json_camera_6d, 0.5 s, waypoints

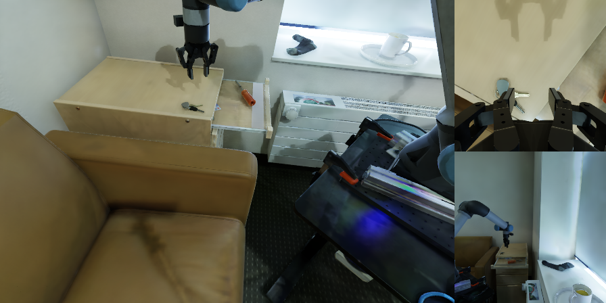R -98 -269 754, -6 70 72, 89 -29 36, 45. Camera 469, 6 -69 -72
{"arm": {"position": [-0.098, -0.269, 0.754], "rotation": [-0.459, -0.655, 0.601, 0.886, -0.294, 0.358], "gripper": 0.045}}

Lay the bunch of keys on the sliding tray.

{"arm": {"position": [-0.140, -0.200, 0.740], "rotation": [-0.462, -0.653, 0.600, 0.885, -0.295, 0.360], "gripper": 0.045}}
